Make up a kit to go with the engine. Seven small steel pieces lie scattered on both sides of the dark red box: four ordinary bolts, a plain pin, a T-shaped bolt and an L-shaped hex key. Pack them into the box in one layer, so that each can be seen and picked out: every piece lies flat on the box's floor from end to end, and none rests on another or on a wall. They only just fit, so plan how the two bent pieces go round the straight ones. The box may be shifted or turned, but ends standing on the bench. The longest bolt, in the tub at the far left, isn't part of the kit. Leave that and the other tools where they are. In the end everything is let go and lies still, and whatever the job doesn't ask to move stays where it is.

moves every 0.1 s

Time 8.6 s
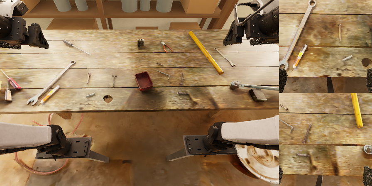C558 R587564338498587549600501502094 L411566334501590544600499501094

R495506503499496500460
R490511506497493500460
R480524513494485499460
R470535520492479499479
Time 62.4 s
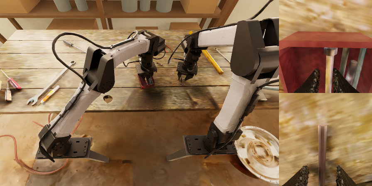C558 R565638357500600499596499470034 L511637356500600500597500523017

R500505502 L503490497
R501505501 L503484498
R501504501 L502482497
R501504501 L499475495501500498500
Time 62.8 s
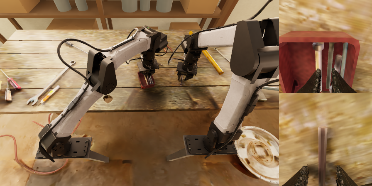C558 R565638357500600499596499470034 L514633358503600503597496523015

R500503501 L495470492504500495500
R500503501 L476463485500511500500
R500503500 L471442492501521499500
R500503500 L454446490501533499500
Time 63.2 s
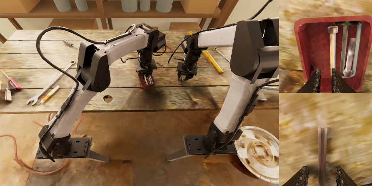C558 R565638357500600499596500470034 L508628352500600500599500513015

R501502499 L432460480498541501500
R501502500 L417472475499545500520
R500502500 L424475484503548495520
R500502499 L432482488506549492511
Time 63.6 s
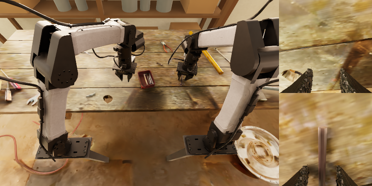C558 R565638357500600499595500470034 L481622342494600492597504476034

R500502499 L435488488507549492500
R500502500 L434494487506548493500
R500502499 L432496486506546493500
R500502499 L437499488507542494500
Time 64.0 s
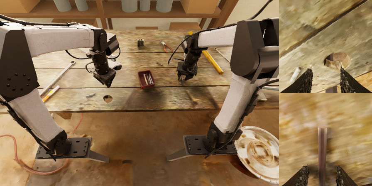C558 R565638357500600499595500470034 L457623335496600492580498441034

R500502500 L442502488507539495500
R500502499 L453506492507535496500
R500502499 L460509494506531497500
R500502499 L471511498506526497500
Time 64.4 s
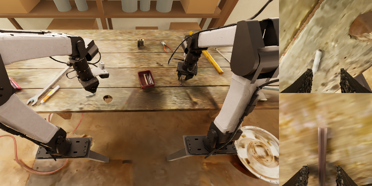C558 R565638357500600499595500470034 L441628330498600493561496421034

R500502499 L479511499506523498500
R500502499 L488506503507518498500
R500502499 L493502504507514499500
R500502500 L496497506507509499500
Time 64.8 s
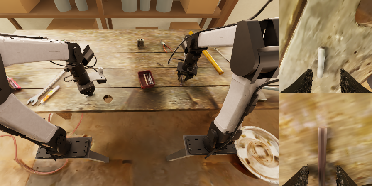C558 R565638357500600499595500470034 L438632329499600494549496413034

R500502500 L496494504506506499500
R500502499 L496493503505504499500
R500502499 L496493501504503500500
R500502499 L496493501504503500500
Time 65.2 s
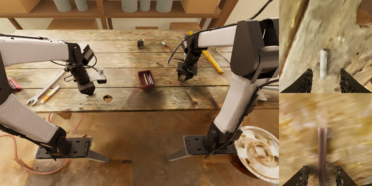C558 R565638357500600499595500470034 L438632330499600496547497412034

R500502500 L496493500504502500500
R500502500 L496494500504502500500
R500502499 L497497500
R500502499
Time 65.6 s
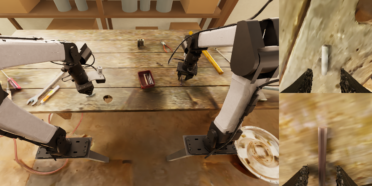C558 R565638357500600499595500470034 L438630330500600499545499411034

R500502500
R500502499
R500502499499501500465
R500502500499501500465
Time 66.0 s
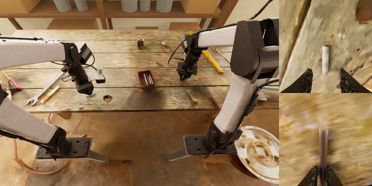C558 R565638357499600500595501470012 L437630330500600500544500410034

R500500498499500499486
R500499498499500499491
R500499498499500499491
R500499498499500500491
R500491498
R500483498
R495466498499498499491
R490449497499497499491
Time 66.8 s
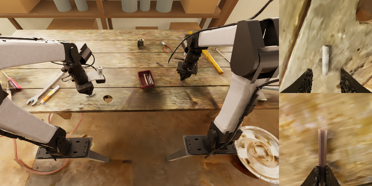C558 R565637358499600499595500470010 L437630330500600500544500410034

R467440496500490500491
R447439492500483500491
R428447485499477499491
R422456482499475499491
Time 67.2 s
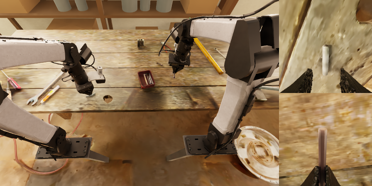C558 R547623359498600502599502487010 L437630330500600500544500410034

R425470481498477498491
R429483481496478497491
R435492483496481497491
R440493485497483497491
